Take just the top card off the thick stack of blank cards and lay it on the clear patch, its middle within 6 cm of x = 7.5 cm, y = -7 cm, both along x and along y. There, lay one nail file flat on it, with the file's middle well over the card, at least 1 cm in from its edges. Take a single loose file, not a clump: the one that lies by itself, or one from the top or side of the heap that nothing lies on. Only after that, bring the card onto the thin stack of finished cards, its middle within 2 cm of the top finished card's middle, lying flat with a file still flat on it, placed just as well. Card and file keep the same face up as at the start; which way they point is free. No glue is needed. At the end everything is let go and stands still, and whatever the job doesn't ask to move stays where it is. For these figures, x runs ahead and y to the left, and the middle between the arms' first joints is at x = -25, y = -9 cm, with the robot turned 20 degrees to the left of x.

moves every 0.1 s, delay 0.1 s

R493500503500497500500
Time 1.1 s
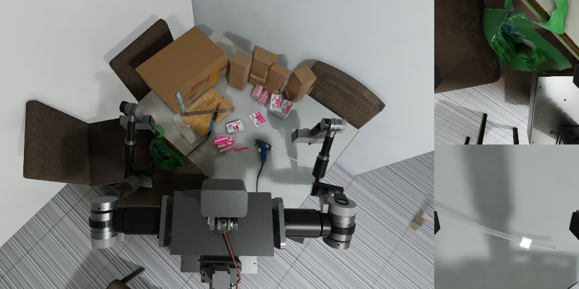C573 R610813347500600503600500498082e620800283 L399814359502600499600498502082e393796294

R486500507500494500500
R475500510500488499500
R466500514500483499500
R460500516500478500500
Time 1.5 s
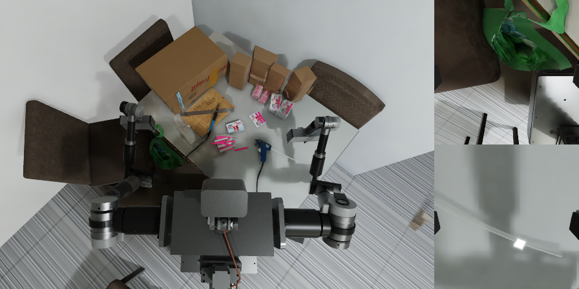C573 R602813349500600502599499511082e618799286 L399814359502600499600498502082e393796294

R458500517500475500500
R456500517500470499500
R456500517500468499500
R458500517500467499500
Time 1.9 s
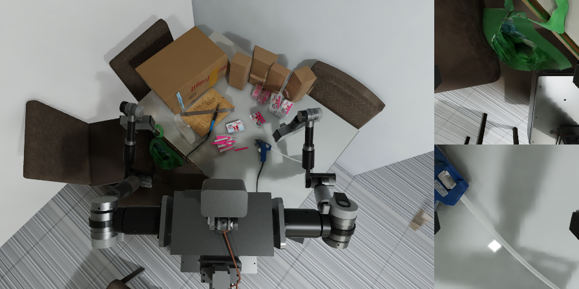C573 R582813356499600502583500555082e612796295 L399814359502600499600498502082e393796294

R457499518500464499500
R457499518500464499500
R457499518500464499500
R457499517500465499500
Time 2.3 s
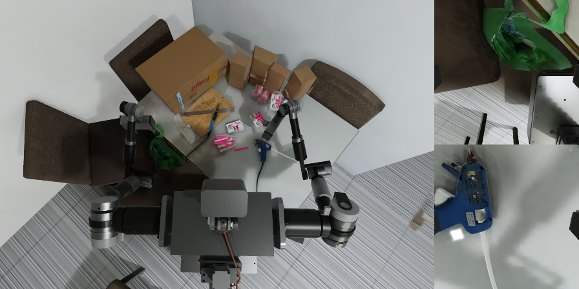C573 R563813363499600500542500591082e606790305 L399814359502600499600498502082e393796294

R457499517500466499500
R456500518500468499500
R456500518500470499500
R458499517500475499500
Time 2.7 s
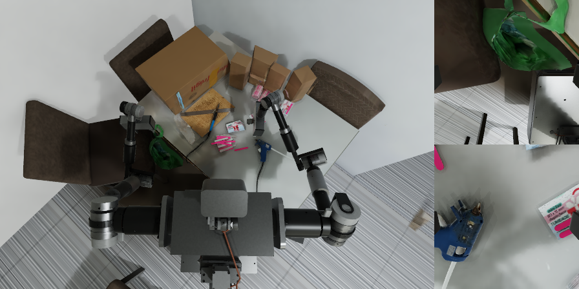C573 R546813368499600499499501600082e599784313 L399814359502600499600498502082e393796294

R456499518501478500500
R457503517501482500500
R459507516500487499500
R472515511500493499500e473493501
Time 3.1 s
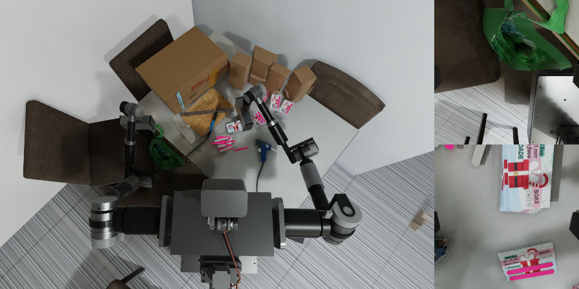C573 R528814375499600499469500595082e588776320 L399814359502600499600498502082e393796294

R484521507e483502494
R493520502
R500516501
R502512502
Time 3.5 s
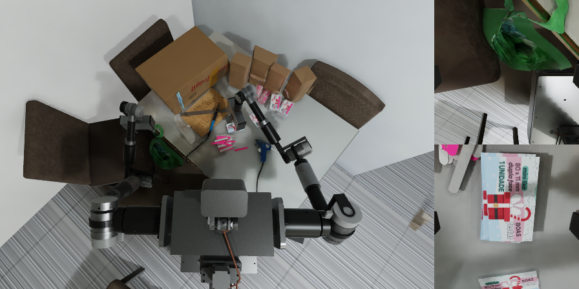C573 R521822377499600500465500594082e581775319 L399814359502600499600498502082e393796294

R502509502
R501505502
R501502502
R501501502
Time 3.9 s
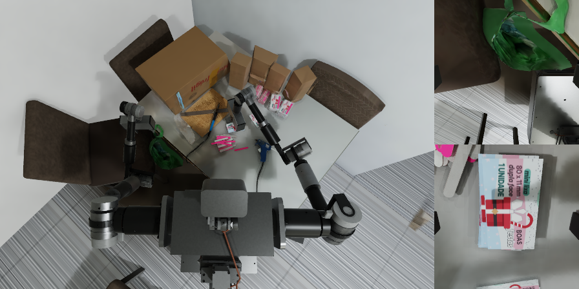C573 R521824377499600499465500594082e581776318 L399814359502600499600498502082e393796294

R501501502
R502501502
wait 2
R501509504500500500490
R502517508500500500490
R502517505
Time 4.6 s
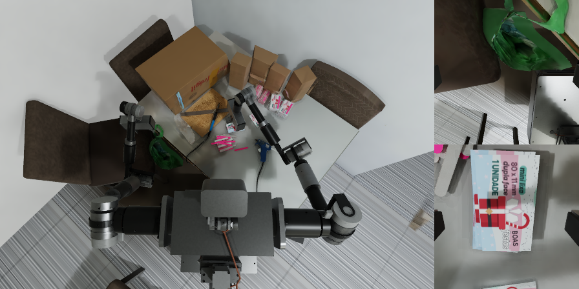C573 R521826379499600500465500594075e582776318 L399814359502600499600498502082e393796294

R501515502
R500512500
R500509499
R501506500
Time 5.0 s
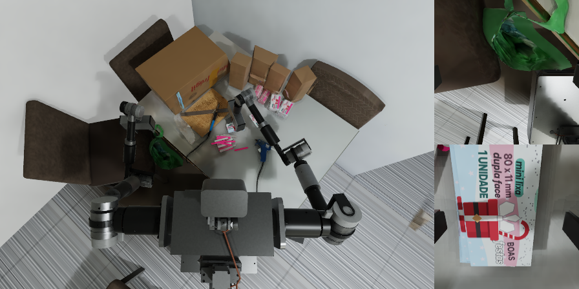C573 R522832380500600500465500594073e582777317 L399814359502600499600498502082e393796294

R501505500
R500503500
hold
hold
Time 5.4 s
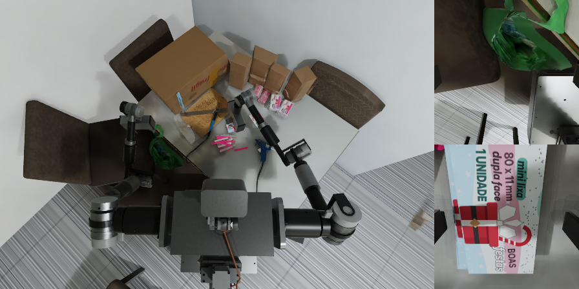C573 R522834380500600500465500594073e582778317 L399814359502600499600498502082e393796294

hold
R500501500500500499487
R500503500500500499487
R500502500500500500495
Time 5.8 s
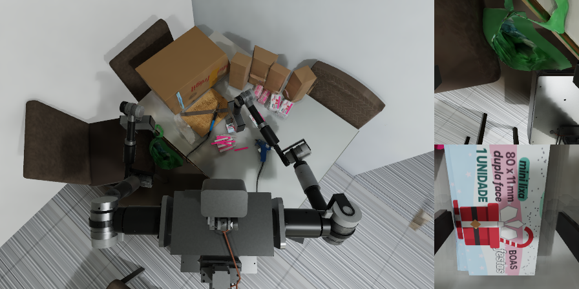C573 R522834379500600499465501594063e581778317 L399814359502600499600498502082e393796294

hold
hold
hold
R500500500500500500492
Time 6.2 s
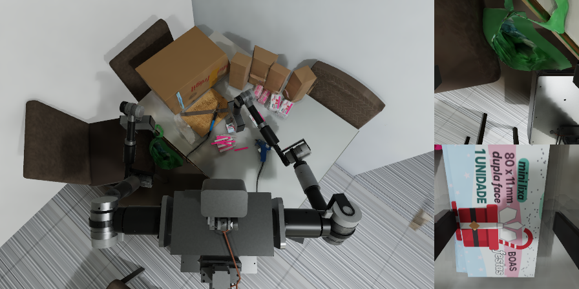C573 R522835380500600500465501594060e581778317 L399814359502600499600498502082e393796294

R500500500500500500492
R500500500500500500489
R500500500500500500491
hold
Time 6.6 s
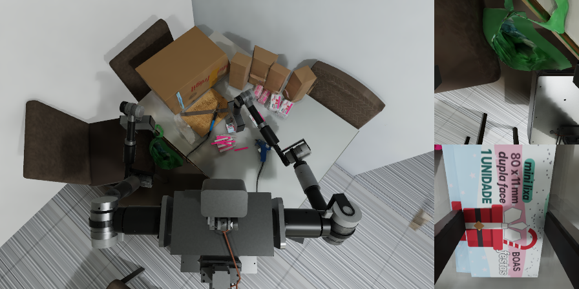C573 R522835380500600500465501594048e581778317 L399814359502600499600498502082e393796294

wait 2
R500490500500500500507
R500480500
R500487501
R500496501
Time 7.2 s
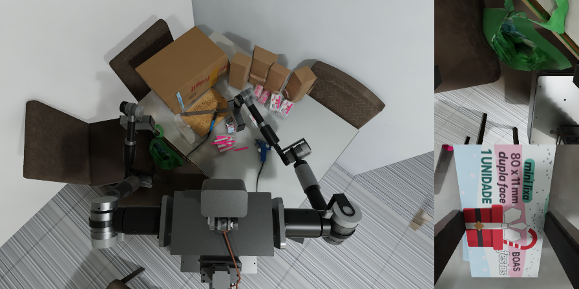C573 R522831379500600500465501594048e581777317 L399814359502600499600498502082e393796294

hold
hold
R501496490500500500505
R501491479
R502495461500501500500
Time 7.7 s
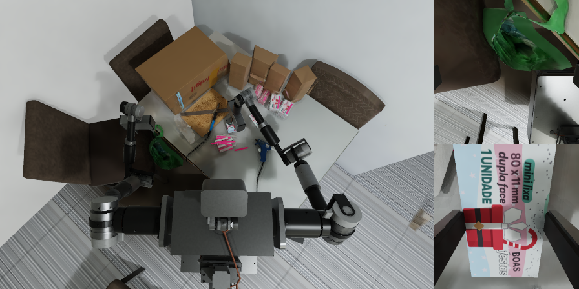C573 R522828377500600500465500594048e582779316 L399814359502600499600498502082e393796294

R503499448
R504502443500502500500
R504502443500503501500
R504502444500503501500
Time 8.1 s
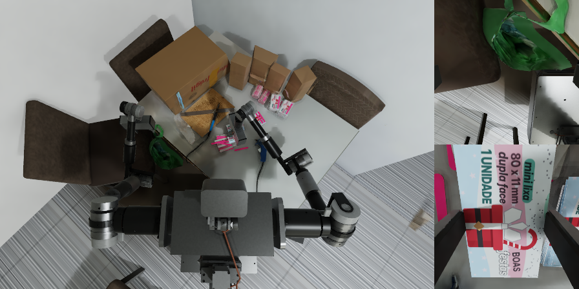C573 R523827355500600500468500595048e587789306 L399814359502600499600498502082e393796294

R504502442
R503503445500502500500
R503504445500503500500
R502511461499503500500
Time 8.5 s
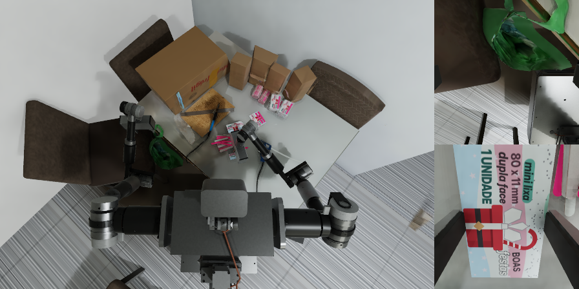C573 R525828329500600500473500596048e590799292 L399814359502600499600498502082e393796294

R502518473
R502519486500502500500
R501517495
R500513498500501500507
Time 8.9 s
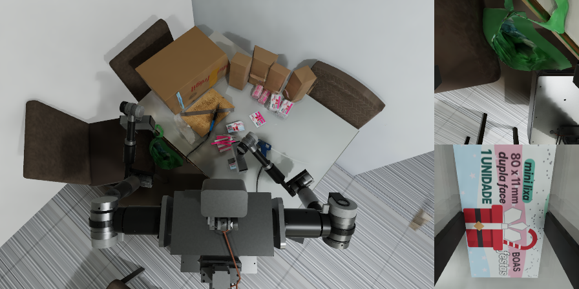C573 R526834322500600500475500597048e593803284 L399814359502600499600498502082e393796294

R501509499
R501507499
R500505500
R500502500500500500514
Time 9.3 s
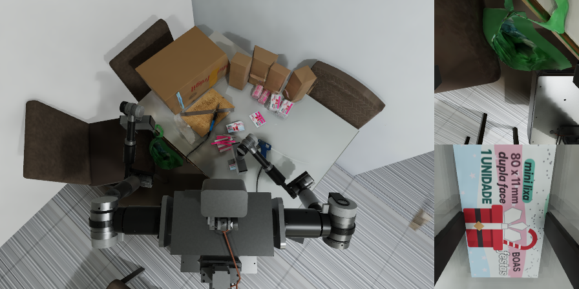C573 R526838322500600500476500597048e594804282 L399814359502600499600498502082e393796294

R500501500500500500514
R500500500500500500505
hold
hold
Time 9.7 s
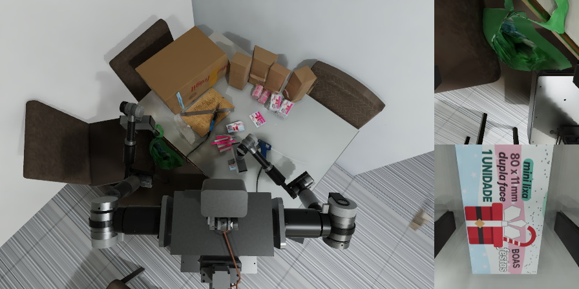C573 R526838322500600500476500597062e594803282 L399814359502600499600498502082e393796294

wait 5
R501488503
R502475507
R507479530500500500466
R511488550500500500466
R512498548500501500488
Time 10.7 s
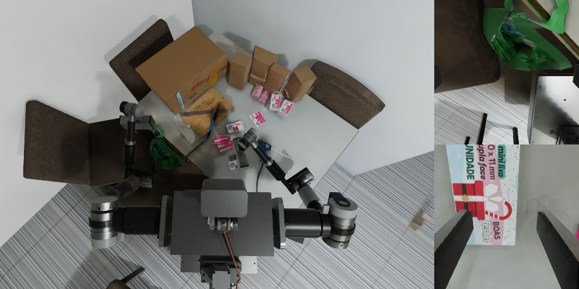C573 R529831332500600499475501597031e593800289 L399814359502600499600498502082e393796294

R510505540
R508511525
R504514511
R501512503
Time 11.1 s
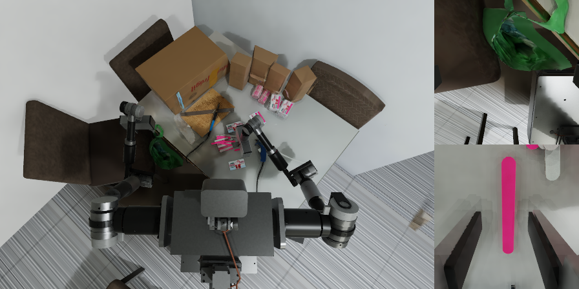C573 R532834344500600500476500597028e595797296 L399814359502600499600498502082e393796294

R500509500
R500504500
hold
hold
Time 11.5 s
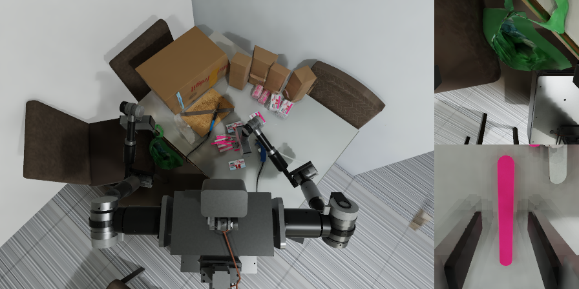C573 R531837345500600499476501597028e595798295 L399814359502600499600498502082e393796294

hold
R500503500500500500491
R500506500500500500491
R500505499
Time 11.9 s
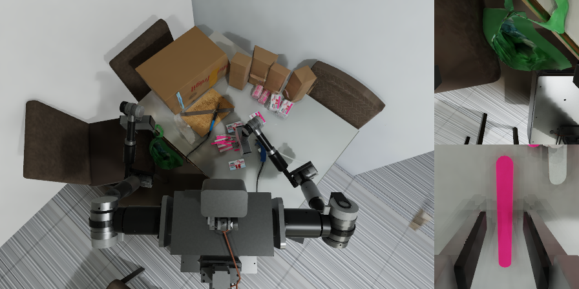C573 R531838345500600500476500597022e595798295 L399814359502600499600498502082e393796294

R500504499
R501502500
hold
hold
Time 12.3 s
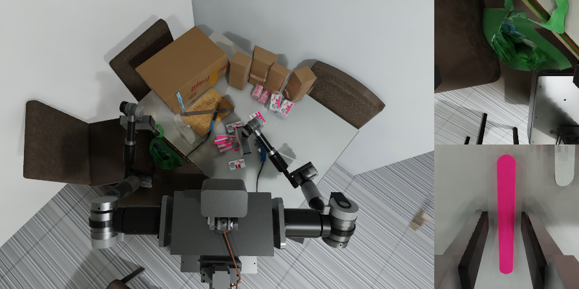C573 R532839345500600499476501597020e596798294 L399814359502600499600498502082e393796294

hold
R500500500500500500492
R500500500500500500492
R500499500500500500492
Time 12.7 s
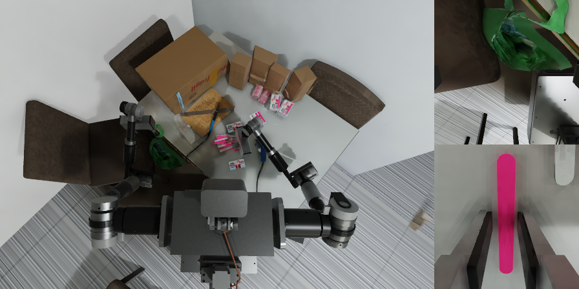C573 R532839345500600499476501597014e596798294 L399814359502600499600498502082e393796294

R500500500500500500494
hold
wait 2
R500492500
R500484500
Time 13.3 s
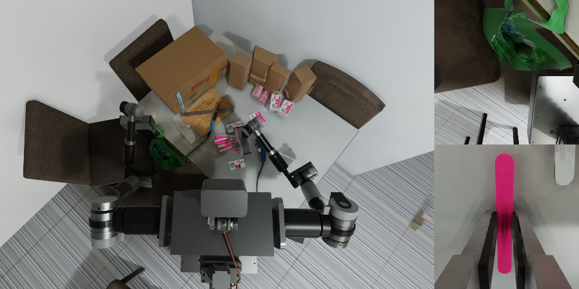C573 R532839344500600499476501597009e596798294 L399814359502600499600498502082e393796294

R499490500
R499497501
hold
hold
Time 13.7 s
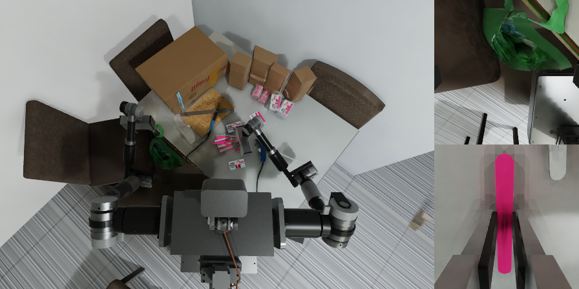C573 R532836344500600500476500597009e595798295 L399814359502600499600498502082e393796294

R497494491500500500495
R495489482500500500495
R491492468501500501495
R488498455500500500505
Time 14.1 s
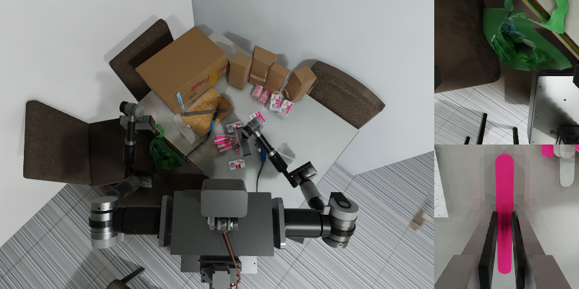C573 R531833339500600500477500597008e594798293 L399814359502600499600498502082e393796294

R489503461
R490505469
R494508479
R496510487
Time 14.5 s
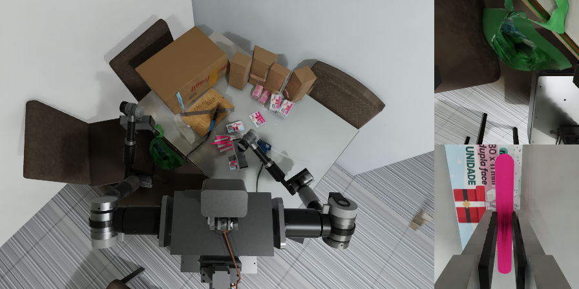C573 R526834324500600500476500597008e592802285 L399814359502600499600498502082e393796294

R499509494500500500507
R500508498
R501507500
R500505499
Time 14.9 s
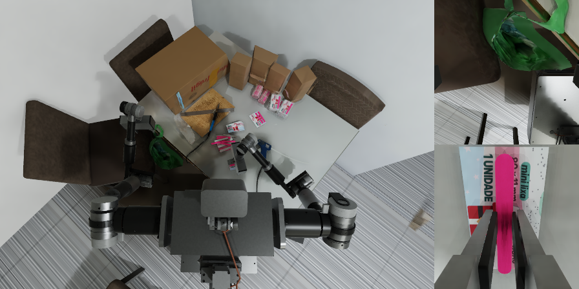C573 R525837322500600500476500597009e593803282 L399814359502600499600498502082e393796294

R500503500
hold
hold
hold
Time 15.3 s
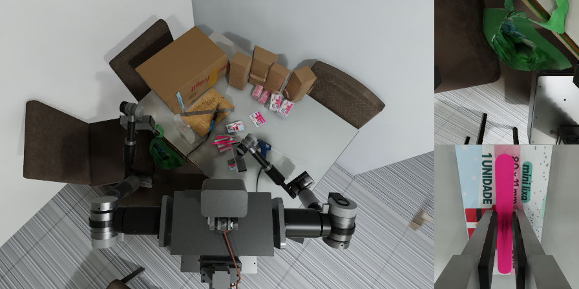C573 R525838322500600500476500597009e593804282 L399814359502600499600498502082e393796294

hold
R500500500500500500540
R500500500500500500540
R500500500500500500528
R500500499500500500512
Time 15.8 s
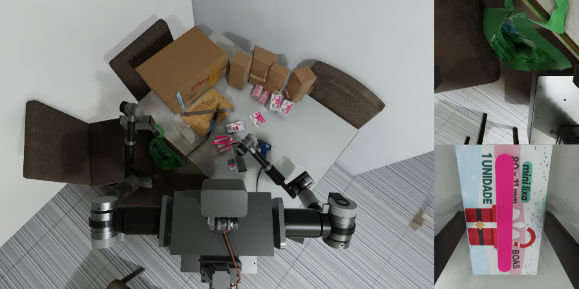C573 R526838322500600500476500597053e593804282 L399814359502600499600498502082e393796294

hold
hold
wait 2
R500502500
R500504500
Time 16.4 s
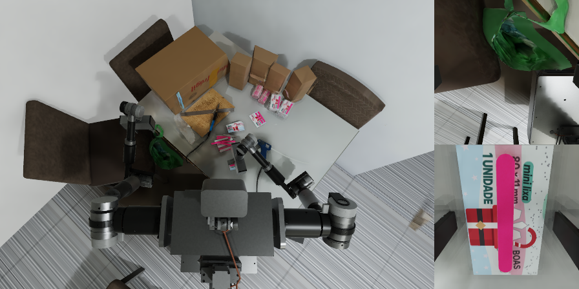C573 R525838322500600500476500597060e593804282 L399814359502600499600498502082e393796294

R500502500
hold
hold
hold
R500500500500500500491
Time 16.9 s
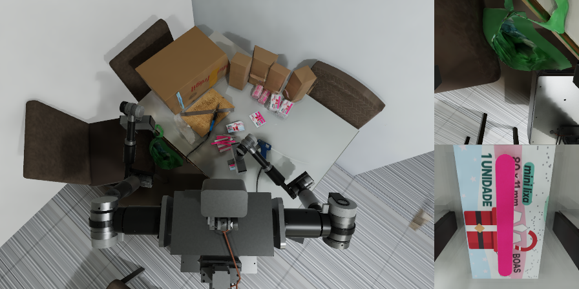C573 R525839322500600500476500597060e593804281 L399814359502600499600498502082e393796294

R500500500500500500491
R500500500500500500490
R500500500500500500492
hold
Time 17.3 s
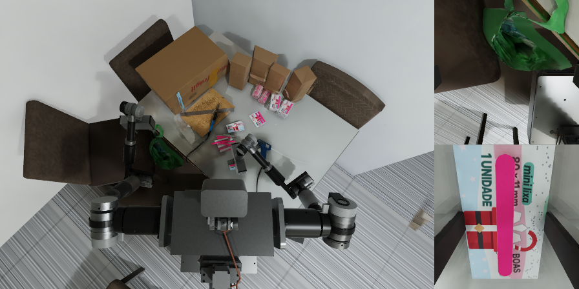C573 R525839322500600500476500597048e593804282 L399814359502600499600498502082e393796294

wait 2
R500492500500500500507
R500484500
R500490501
R499497501
